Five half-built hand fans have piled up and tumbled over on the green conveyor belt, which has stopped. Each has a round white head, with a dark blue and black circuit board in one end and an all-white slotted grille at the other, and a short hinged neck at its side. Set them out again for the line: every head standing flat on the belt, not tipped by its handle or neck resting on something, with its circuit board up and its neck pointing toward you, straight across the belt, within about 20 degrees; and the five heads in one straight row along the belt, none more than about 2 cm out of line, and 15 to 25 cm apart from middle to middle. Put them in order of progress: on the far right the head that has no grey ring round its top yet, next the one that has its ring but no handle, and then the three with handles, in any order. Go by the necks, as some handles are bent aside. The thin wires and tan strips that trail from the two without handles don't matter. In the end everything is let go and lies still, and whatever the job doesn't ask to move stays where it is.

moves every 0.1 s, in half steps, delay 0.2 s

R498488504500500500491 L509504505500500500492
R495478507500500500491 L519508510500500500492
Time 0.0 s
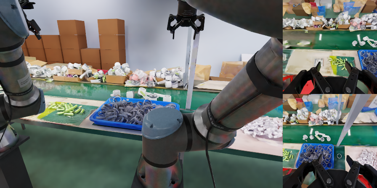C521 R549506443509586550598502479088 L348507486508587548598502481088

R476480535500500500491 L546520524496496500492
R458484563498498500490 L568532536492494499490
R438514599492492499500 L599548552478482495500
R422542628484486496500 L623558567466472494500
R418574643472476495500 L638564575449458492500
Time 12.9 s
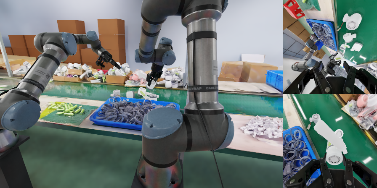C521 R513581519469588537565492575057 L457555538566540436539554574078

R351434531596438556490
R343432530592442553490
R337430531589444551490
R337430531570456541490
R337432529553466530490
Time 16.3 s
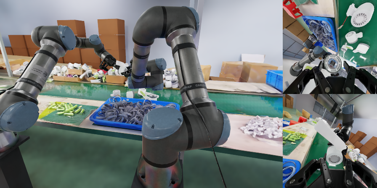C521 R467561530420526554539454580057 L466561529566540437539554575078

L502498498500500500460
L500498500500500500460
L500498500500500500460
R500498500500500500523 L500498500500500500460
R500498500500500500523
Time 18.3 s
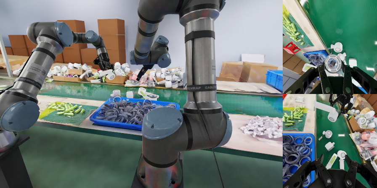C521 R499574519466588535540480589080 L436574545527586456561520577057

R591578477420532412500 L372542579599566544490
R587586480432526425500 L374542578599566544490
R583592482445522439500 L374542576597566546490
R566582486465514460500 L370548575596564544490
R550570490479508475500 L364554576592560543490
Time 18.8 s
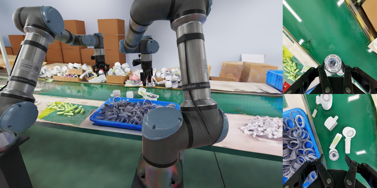C521 R513587515511599497550497586080 L417582557497600502583501556056

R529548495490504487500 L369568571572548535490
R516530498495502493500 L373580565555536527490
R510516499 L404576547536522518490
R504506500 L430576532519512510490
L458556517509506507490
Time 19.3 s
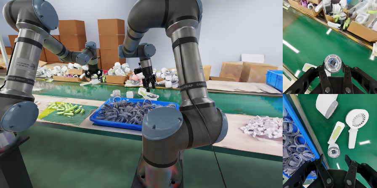C521 R519595514521597488553499585080 L398591569486589544595499532056

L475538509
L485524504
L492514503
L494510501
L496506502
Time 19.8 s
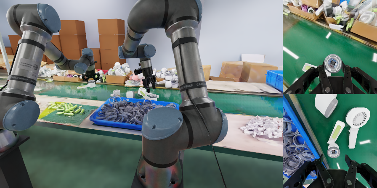C521 R519596514521597487553499585080 L393597571485587548596500530056

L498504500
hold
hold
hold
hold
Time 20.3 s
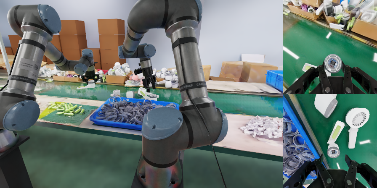C521 R519596514521597487553499585080 L393598571485587547595501530056

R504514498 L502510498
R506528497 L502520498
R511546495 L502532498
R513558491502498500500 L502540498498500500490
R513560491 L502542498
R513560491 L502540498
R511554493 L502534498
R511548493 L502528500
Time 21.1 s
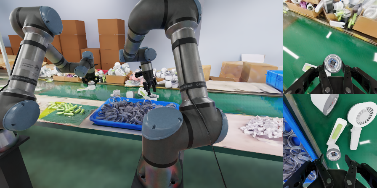C521 R521603513521597488553499585080 L393604571485587547595501530056

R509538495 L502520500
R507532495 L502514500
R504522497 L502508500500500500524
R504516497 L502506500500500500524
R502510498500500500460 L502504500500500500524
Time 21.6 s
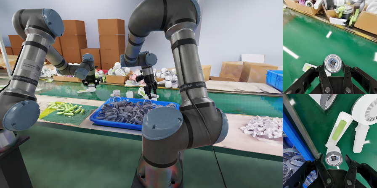C521 R522609513521597489553498585080 L393607571485587547595501530056

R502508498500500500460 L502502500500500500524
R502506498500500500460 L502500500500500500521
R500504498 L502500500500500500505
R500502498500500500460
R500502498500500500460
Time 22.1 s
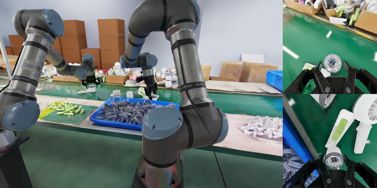C521 R522610513521597489553498585057 L393607570485587546595501530080

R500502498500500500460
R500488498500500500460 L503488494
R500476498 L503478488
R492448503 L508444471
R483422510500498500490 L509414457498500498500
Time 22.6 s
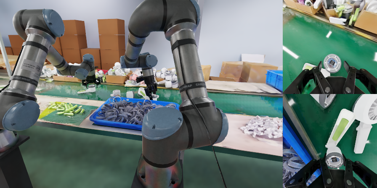C521 R522610512521597489553498585057 L393607570485587546595501530080

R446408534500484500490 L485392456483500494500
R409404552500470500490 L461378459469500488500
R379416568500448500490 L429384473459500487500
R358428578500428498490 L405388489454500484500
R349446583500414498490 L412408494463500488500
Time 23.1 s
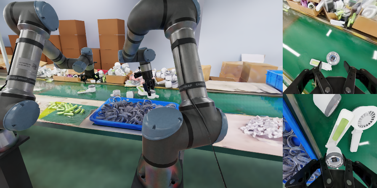C521 R516599516522597490546499589057 L391594565487591539595501530080

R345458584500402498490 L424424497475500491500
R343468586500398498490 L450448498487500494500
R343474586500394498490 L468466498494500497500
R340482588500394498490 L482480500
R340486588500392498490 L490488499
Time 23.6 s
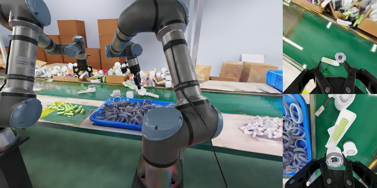C521 R491592530525597503495499600057 L380582564492597524596501530080

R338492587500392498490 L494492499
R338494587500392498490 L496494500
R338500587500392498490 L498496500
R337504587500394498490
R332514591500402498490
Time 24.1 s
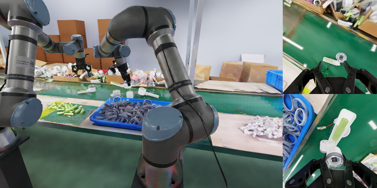C521 R470591542521597514447499585057 L379581564492597524596500530080

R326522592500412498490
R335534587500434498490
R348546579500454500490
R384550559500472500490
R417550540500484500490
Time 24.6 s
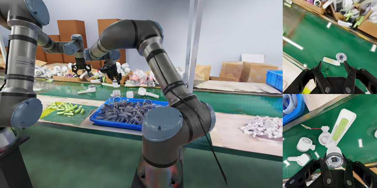C521 R446594556514596522415500553057 L379581564492597525596500530080

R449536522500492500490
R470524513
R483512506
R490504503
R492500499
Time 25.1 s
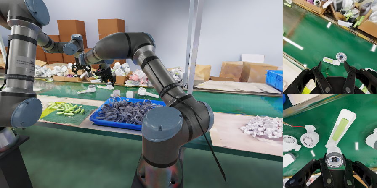C521 R436601561512597523412500547057 L379581564492597525596500530080

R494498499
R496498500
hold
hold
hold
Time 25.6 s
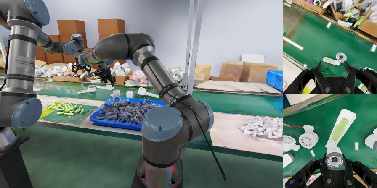C521 R435601561512597523412500547057 L379581564492597525596500530080

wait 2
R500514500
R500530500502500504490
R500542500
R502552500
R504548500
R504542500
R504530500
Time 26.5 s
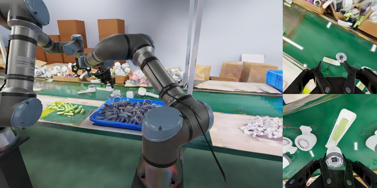C521 R435605561511597524412498547057 L379581564492597524596500530080

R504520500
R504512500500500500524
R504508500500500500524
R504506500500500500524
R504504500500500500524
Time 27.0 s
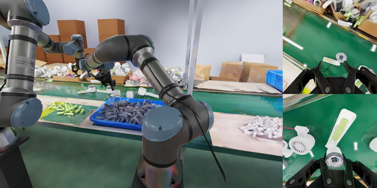C521 R435609561510597524412498547057 L379581564492597524596500530080

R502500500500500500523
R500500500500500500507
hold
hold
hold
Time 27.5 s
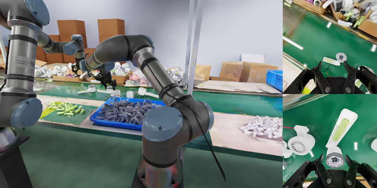C521 R435610561510597524412498547081 L379581564492597524596500530080

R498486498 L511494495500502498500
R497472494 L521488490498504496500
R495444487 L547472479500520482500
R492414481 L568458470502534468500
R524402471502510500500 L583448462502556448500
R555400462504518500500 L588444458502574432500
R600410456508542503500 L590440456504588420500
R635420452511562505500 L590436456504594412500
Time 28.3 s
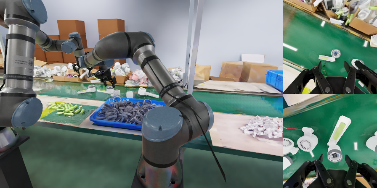C521 R436600558511597524412498548081 L388576560511596524598485513080

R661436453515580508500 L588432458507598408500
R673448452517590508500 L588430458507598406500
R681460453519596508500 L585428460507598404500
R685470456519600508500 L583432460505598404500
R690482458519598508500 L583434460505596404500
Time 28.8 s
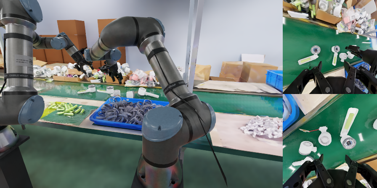C521 R458591551517595524436492576081 L402568553561579504575444466080

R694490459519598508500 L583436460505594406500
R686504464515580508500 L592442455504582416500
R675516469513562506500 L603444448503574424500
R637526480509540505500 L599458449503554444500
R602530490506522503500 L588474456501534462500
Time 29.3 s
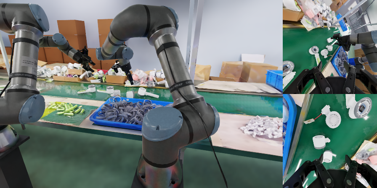C521 R486590545525594523478483596081 L414559547584546470521422441080

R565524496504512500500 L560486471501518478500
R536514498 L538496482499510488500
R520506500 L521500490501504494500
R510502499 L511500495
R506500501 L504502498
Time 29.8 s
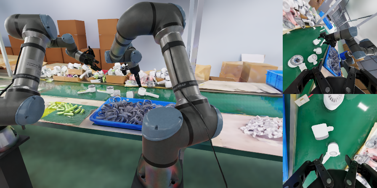C521 R498594544526594522488480597081 L424556542585532457500421439080

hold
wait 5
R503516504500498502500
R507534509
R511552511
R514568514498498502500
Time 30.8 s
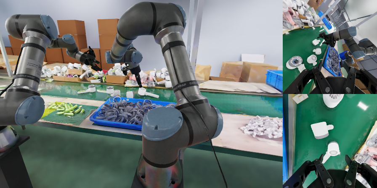C521 R499594544526594523488479597081 L425556541585532457499421439080

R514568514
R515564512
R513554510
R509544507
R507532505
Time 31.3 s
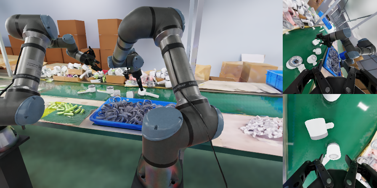C521 R502603546525594523488480597081 L425556541585532457499421439080

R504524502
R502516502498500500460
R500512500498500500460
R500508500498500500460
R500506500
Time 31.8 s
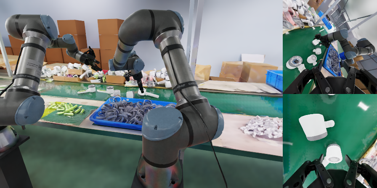C521 R503606547525594522488480597081 L425556541585532457499421439080

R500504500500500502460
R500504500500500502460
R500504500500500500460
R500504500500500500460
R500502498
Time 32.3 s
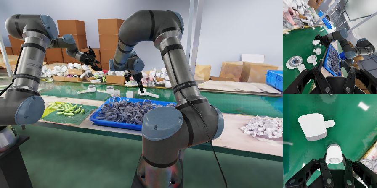C521 R503607547525594522488480597057 L425556541585532457499421439080

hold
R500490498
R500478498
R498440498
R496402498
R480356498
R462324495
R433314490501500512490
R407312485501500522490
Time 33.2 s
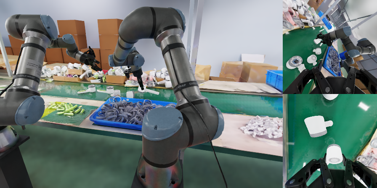C521 R501592547525594522488481597057 L425556541585532457499421439080

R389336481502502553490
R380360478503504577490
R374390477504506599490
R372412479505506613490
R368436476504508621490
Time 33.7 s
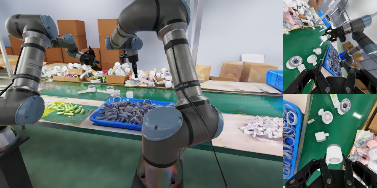C521 R485570544497598522496478597057 L425556541585532457499421439080

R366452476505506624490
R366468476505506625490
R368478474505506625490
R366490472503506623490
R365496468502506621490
